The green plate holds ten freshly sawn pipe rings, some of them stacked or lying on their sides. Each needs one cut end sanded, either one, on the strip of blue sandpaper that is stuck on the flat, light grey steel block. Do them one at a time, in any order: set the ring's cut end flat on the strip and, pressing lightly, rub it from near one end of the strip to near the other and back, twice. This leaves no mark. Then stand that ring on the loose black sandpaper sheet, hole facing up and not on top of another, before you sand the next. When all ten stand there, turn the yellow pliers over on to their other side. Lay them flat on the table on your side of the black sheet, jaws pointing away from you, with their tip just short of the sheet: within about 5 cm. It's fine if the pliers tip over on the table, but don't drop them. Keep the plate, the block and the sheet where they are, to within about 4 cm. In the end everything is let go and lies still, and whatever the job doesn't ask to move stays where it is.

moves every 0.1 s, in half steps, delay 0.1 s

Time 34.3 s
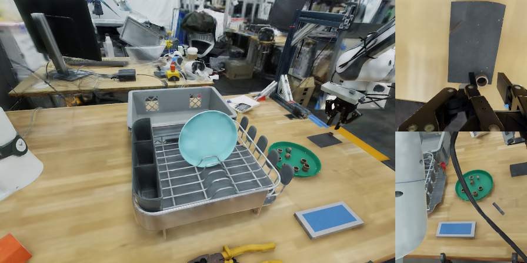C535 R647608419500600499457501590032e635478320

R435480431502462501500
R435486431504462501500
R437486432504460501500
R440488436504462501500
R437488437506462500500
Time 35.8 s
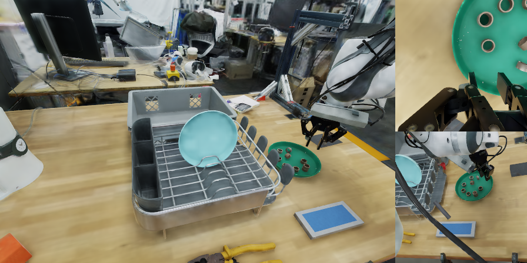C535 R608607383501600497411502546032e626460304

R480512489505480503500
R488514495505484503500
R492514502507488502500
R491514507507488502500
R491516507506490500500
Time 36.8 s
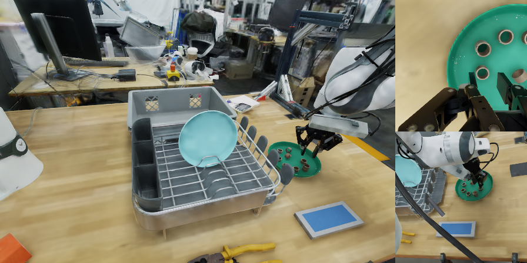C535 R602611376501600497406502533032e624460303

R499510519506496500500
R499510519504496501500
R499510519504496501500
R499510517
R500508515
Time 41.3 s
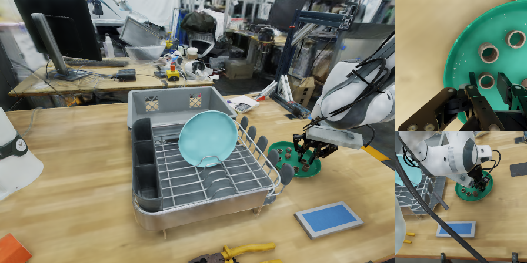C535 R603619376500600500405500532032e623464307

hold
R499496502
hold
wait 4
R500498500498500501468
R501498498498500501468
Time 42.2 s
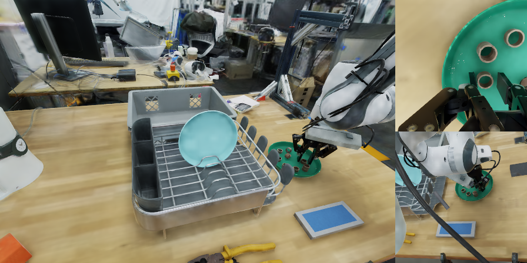C535 R603619377500600501405500532030e623465308

R501498498498500501471
R501500498498498501481
R501500498498498501481
R501500498498498501481
hold
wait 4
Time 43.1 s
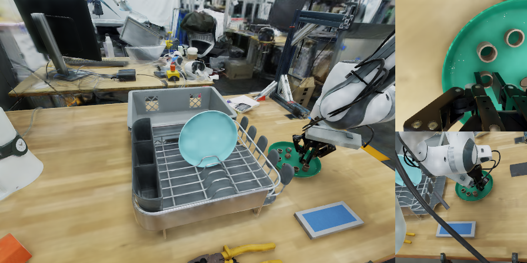C535 R603619377500600500405500532019e623465308

hold
hold
hold
R499474498
R499448498
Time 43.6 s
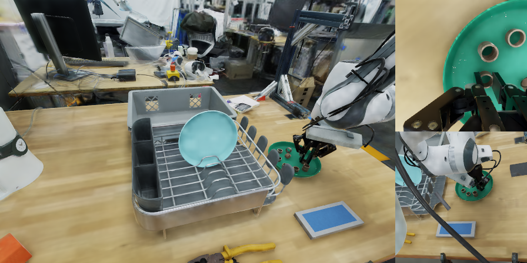C535 R603619377500600500405500532019e623464307

R501428468500498500490
R505414436500494500490
R511428406502492499490
R514446386502490499490
R516462381502490499490
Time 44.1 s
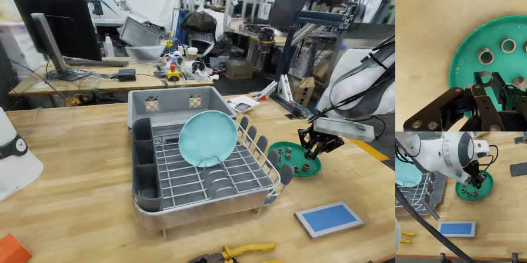C535 R603610371499600499404500530019e625457300

R515476384504490499490
R515482390506490498490
R512486395508490500490
R510490395508490500490
R508494396508490500490
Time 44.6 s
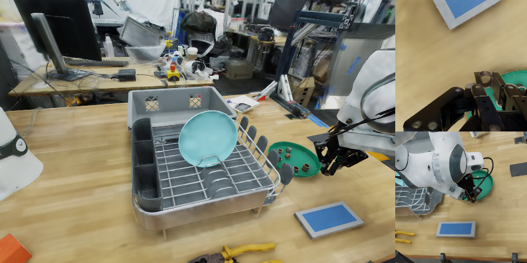C535 R606607351500600496403501524019e628450290

R509496400508490500490
R508504404509490502490
R507508413509492502490
R504510424509492502490
R503508437509492502490
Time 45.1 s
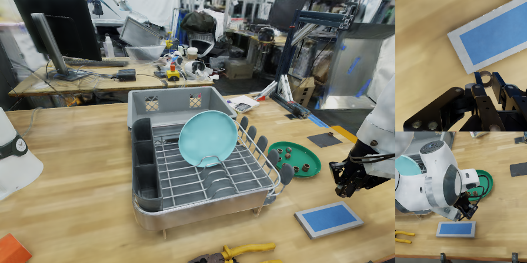C535 R608610334501600496402501519019e628447285

R500504454509496502490
R498508471507498502490
R496512487507500502490
R496516493507500502490
R495520495507500502490
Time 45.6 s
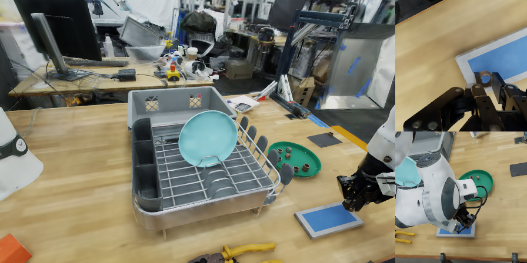C535 R609612326500600497401501515019e627447285

R495524495506500500490
R495526495506500500490
R495528497506500500490
R496524499506500500490
R496518501506502500490
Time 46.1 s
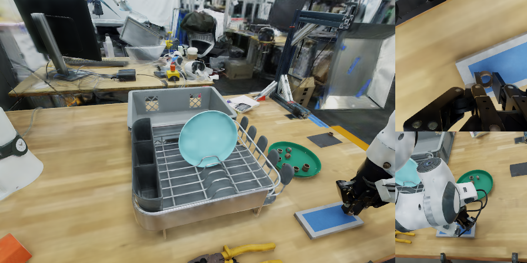C535 R609615325500600497401501514019e626448287

R497514503506502500490
R495508505506502500490
R493506506507502502490
R494506508507502502490
R495506504
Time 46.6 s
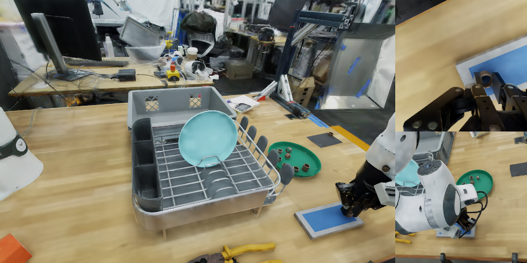C535 R608616325500600499401500514019e625449289

R498506499
R499504498
hold
hold
hold
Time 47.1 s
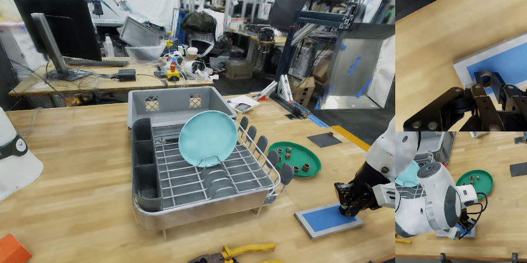C535 R608617325500600500401500515019e624450289

hold
R482506488
R463514479
R447514475
R434512471
R429512470
R430516472
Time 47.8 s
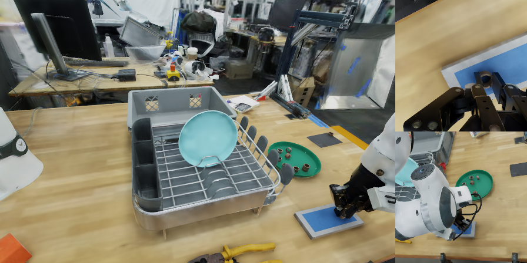C535 R603617323499600501401499515019e621450288

R433514477
R434516479
R434514479
R432514480
R429512478495500497490
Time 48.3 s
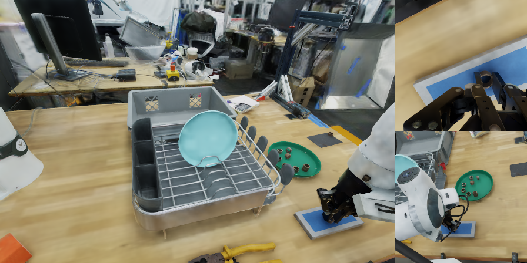C535 R593617320499600502401498515019e616450286

R429510478495500497490
R439510482493502496490
R450510485493502496490
R495502497493502496490
R536496509495502497490
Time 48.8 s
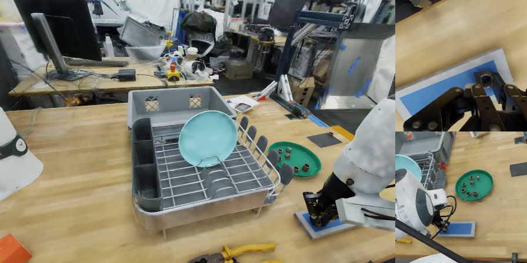C535 R584617318499600502401498514019e612451283

R540494510495502497490
R556494513495502497490
R568494514
R577494516
R583494514
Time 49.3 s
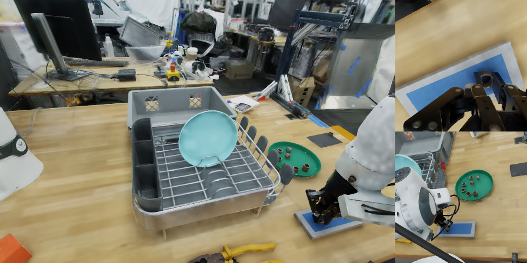C535 R588617320499600502401499516019e613451284

R582492512
R582492512
R582490512e549486503
R596490515
R594494515
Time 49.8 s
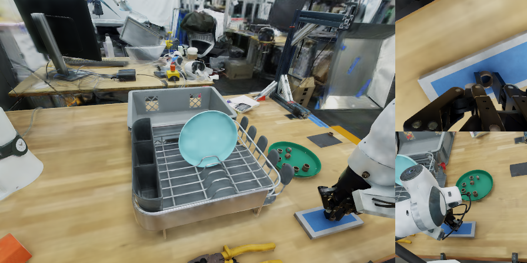C535 R597617323500600501401500516019e618450287

R580496513
R565492509
R554490506
R510490493
R470494483
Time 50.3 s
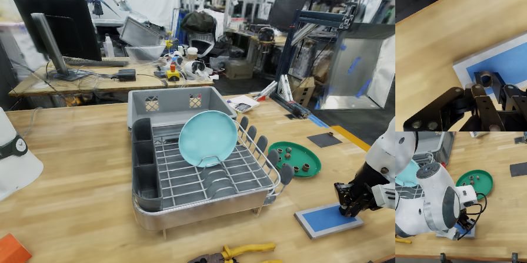C535 R608617325500600501401500517019e623450289

R448494477
R434494473
R430494474
R434498479
R437502484
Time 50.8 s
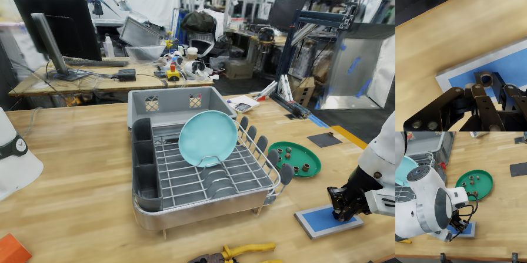C535 R599617321500600501401500514019e619450287

R439504488
R439508490
R437508489
R434508485
R431510484
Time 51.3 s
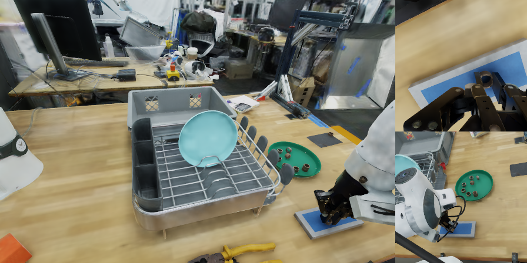C535 R591617319499600502401499515019e614451285

R439506484495500497490
R449508487495500497490
R493502498495502497490
R536494511495502495490
R543494511495502495490
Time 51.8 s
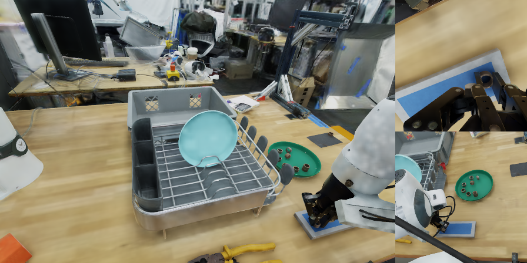C535 R583617317498600502401498514019e611451283

R558494515495502495490
R569494516493500498490
R582494517493500498490
R586494517493498498490
R585494514495498497490
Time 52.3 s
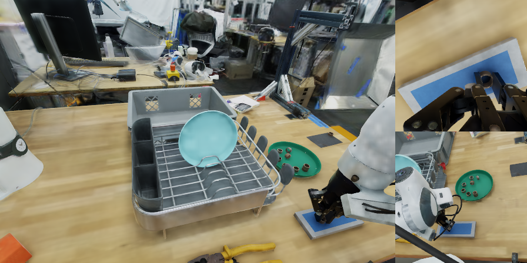C535 R591617321499600502401499516019e614451285

R579492509495496497490
R577492507
R575490508
R564488505
R557490505
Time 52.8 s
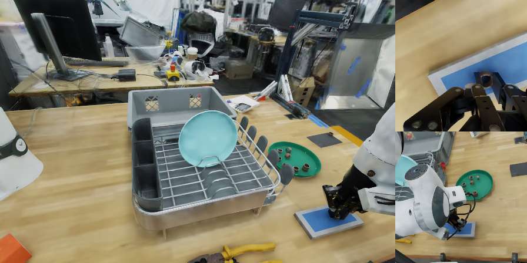C535 R601617323500600501401500516019e619450287

R551490504
R547492503
R543492505
R540492503
R540492503
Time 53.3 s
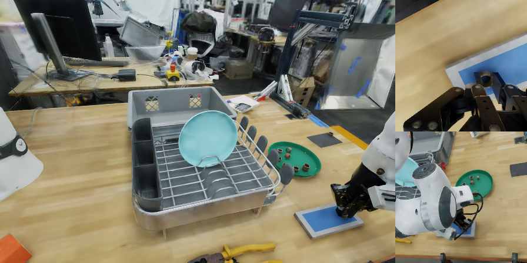C535 R606617325500600500401500516019e622450288

R540490503
R540490503
R534490501
R529490500
R522490498
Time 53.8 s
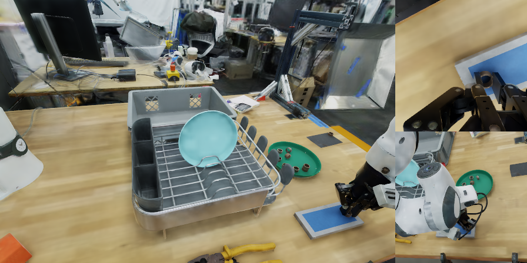C535 R609617325500600500401500516019e623450289

R520490498
R500500500500500500490
hold
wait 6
R501472502
R501442504500502500490
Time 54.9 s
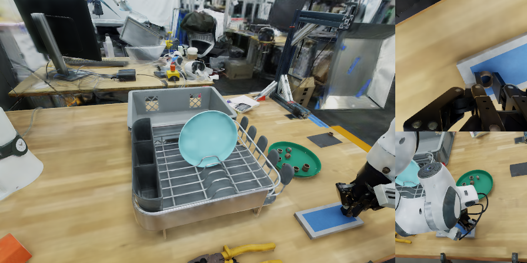C535 R609617325500600500401500516019e624450288

R511434530500510500490
R519430553500518500490
R527436573500524500490
R524452562498520501490
R525466568496524501490
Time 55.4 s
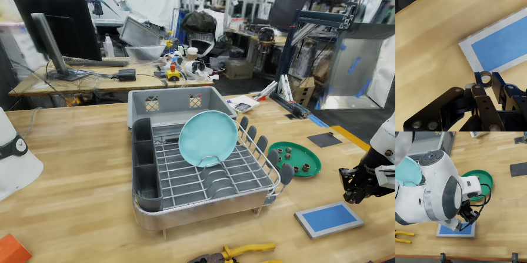C535 R612609332500600502403500524019e627446283

R529474575496526501490
R535478588496528499490
R529484575496522499490
R530490577496524499490
R529496581496526499490
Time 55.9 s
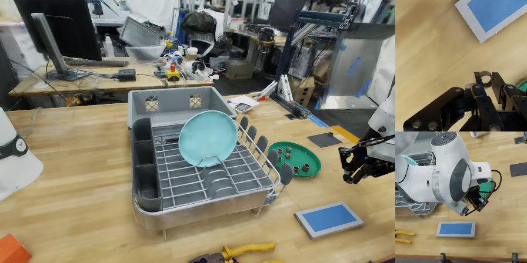C535 R617605345500600502407499537019e630446283

R534498590496530499490
R527500575494524500490
R529502581494526500490
R530502585494528500490
R535500594496530499490
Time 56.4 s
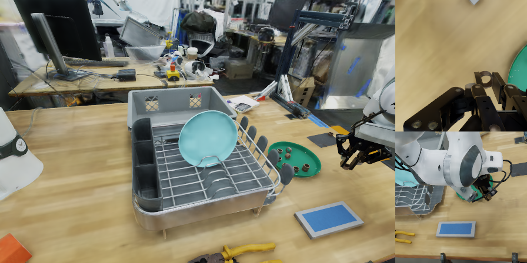C535 R622604358499600502413498549019e630448288

R528500577496526499490
R531502581494526500490
R530504585494528500490
R535504596494530500490
R529504579494526500490
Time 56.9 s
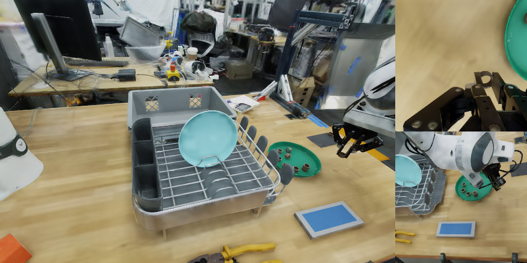C535 R627604372500600502421498562019e630452295

R531506581494526500490
R532506584494528500490
R535506596496530499490
R529504581496526499490
R530506583496526499490
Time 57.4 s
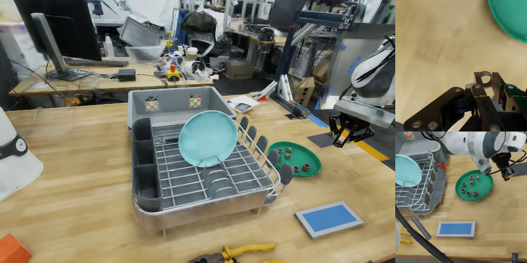C535 R632605386500600502431498573019e630458302

R531508587494528500490
R535508596494530500490
R531506581494526502490
R534510584494526502490
R535514586494528502490
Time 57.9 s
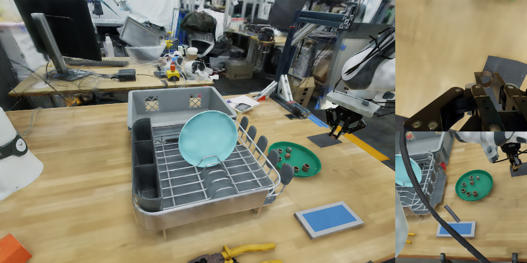C535 R637606400500600502442498582019e630465310

R537514595496532499490
R531512581496526499490
R529522575496524499490
R525530568494524502490
R526532561494524502490
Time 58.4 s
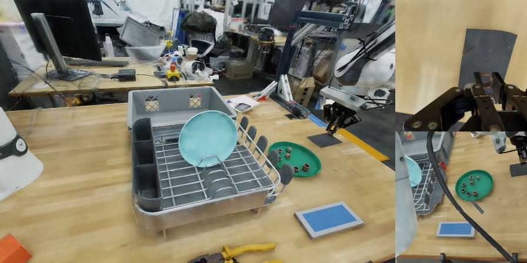C535 R642609413500600502454498589019e630473317

R524530558496522501490
R522522548496518499490
R518520534496514499490
R512516521494510500490
R512514513494508502490
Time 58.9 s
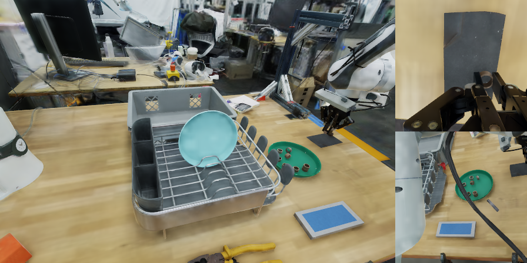C535 R645615420501600502462498592019e631482322

R511514509496506501490
R512512507496506501490
R512512507496506501490
R511508509498506501490
R510504512
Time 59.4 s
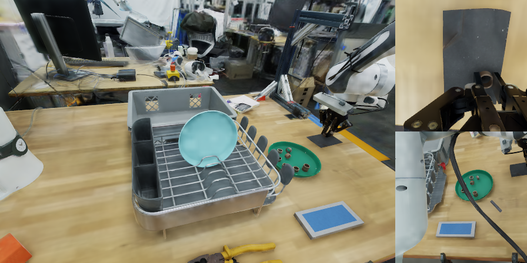C535 R646619419501600501463500593019e631485323

R508498512
R508496512
R508496512
R508496512
R507496510
R504498505
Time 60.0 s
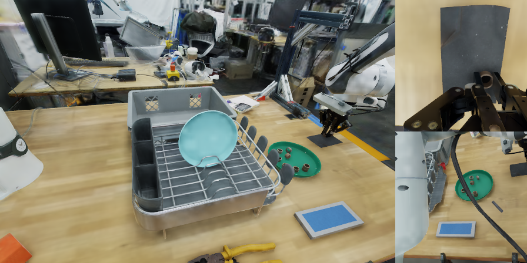C535 R647620420501600501464499593019e631486324

hold
R498498499
R497498497
R497498497
hold
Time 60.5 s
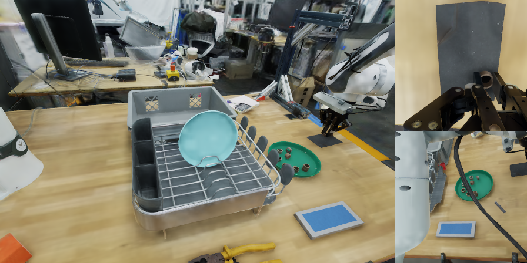C535 R647619421500600500465500594019e632486324

hold
R503498497
R503498497
hold
hold
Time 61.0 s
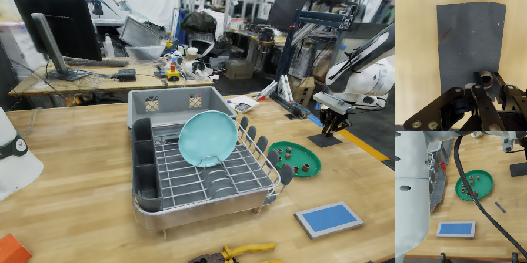C535 R647619421500600500465500594019e632486324

hold
hold
R499498498498500501514
R499500498498500501513
R499490498500500500513
R499478498501500502506
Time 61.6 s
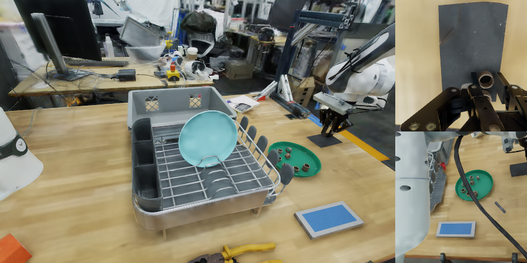C535 R647620421500600500465501594032e632486324

R499450496501498502500
R496426495500496500500
R479420471500484500500
R461424449500476500500
R446438428498468501500
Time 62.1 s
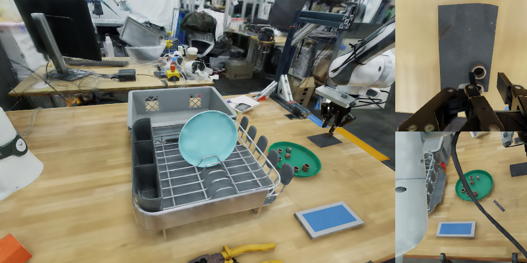C535 R646610421500600500461500592032e632481321

R436456412498464501500
R432468405500462500500
R434474406502462499500
R437480408504462501500
R437482408504462501500
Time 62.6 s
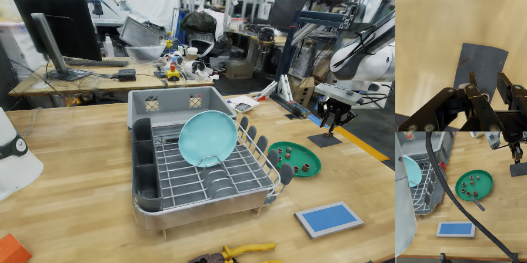C535 R634605409500600498445502583032e630471315

R440484411504462501500
R440484411504462501500
R440486413506462500500
R441488415506462500500
R441492415506462500500
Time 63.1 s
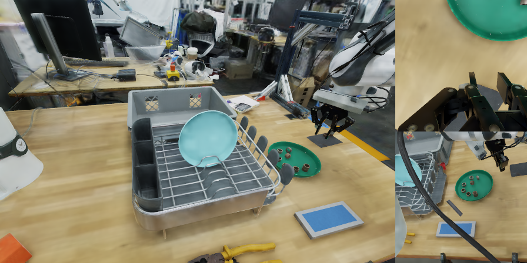C535 R620604394500600497427502568032e627462307

R439494415506462500500
R441496417506462500500
R442500419506462500500
R447502423506464500500
R454502432506468500500
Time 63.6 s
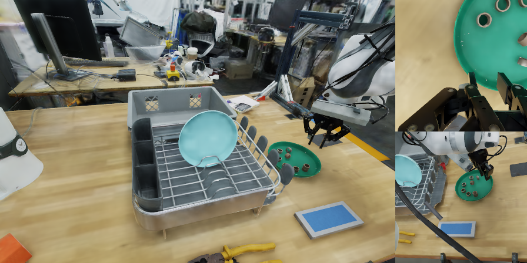C535 R609605381500600497415502552032e625458301

R463502442506472500500
R479498462505480503500
R488504472505484503500
R495508481507486502500
R495514483507486502500
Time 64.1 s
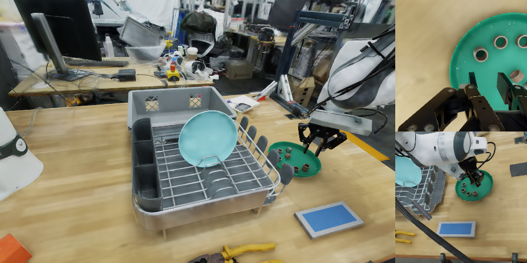C535 R602607373500600497408502540032e623456298

R493516483506488500500
R492516486504488501500
R493516490504490501500
R493518491504490501500
R493522491506490500500
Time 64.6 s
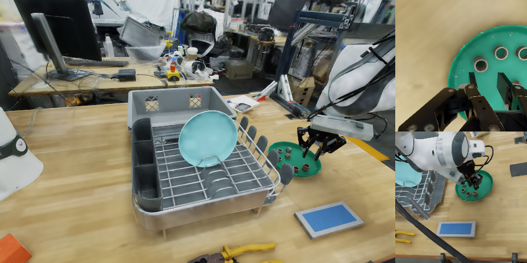C535 R600608370500600497407501536032e623456298

R496520495506490500500
R497518497506492500500
R500514500504494501500
R501510502504496501500
R501508504504496501500
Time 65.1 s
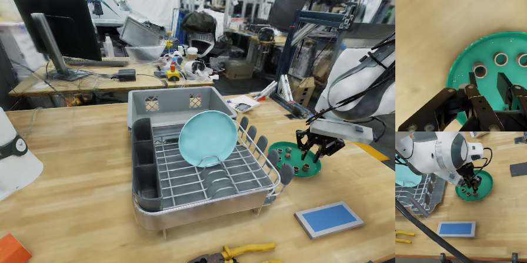C535 R599610369500600497406501534032e622457299

R501508504504496501500
R501508502
R502508499
R502504499
hold
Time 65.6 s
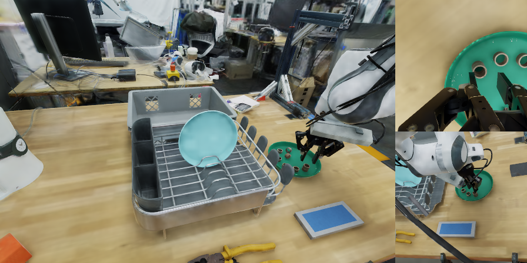C535 R599611369500600499405500532032e622457299

hold
hold
hold
hold
R501508502
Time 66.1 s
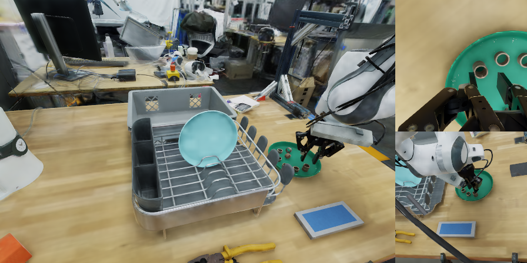C535 R600611369500600499405500532032e621457299

R501514502
R501520502
R500524500
R501526498
R501522498
R501520496
R500518494
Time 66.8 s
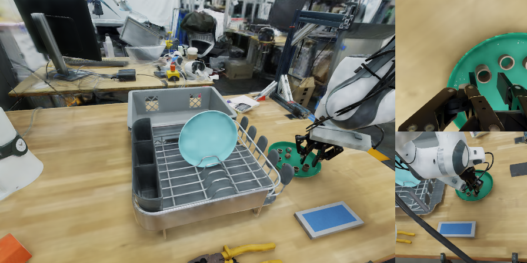C535 R600615368500600500405500532032e620459301

R499514496
R499510496
R498506499
R498504499
R498502499
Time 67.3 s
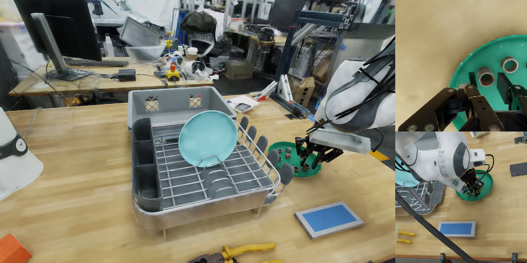C535 R600616368500600500405500532032e620460302

R498502499
R498502499
R498502499
R498502499
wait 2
R500500500500500500468
R500500500500500500468
R501500502500500500471
R502500501500500500481
